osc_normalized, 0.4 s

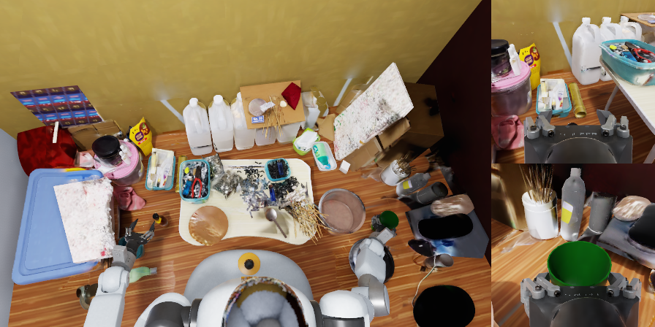R 424 -726 112, 59 -59 -54, -71 -70 0, 89. L 370 451 310, 86 -12 -50, -14 -99 0, 74. Camera 46 39 1593, 43 -2 -90, 0 -100 2

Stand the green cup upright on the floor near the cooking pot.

[0.000, 0.000, 0.000, 0.000, 0.000, 0.000, -1.00, 0.000, 0.000, 0.000, 0.000, 0.000, 0.000, -0.48]
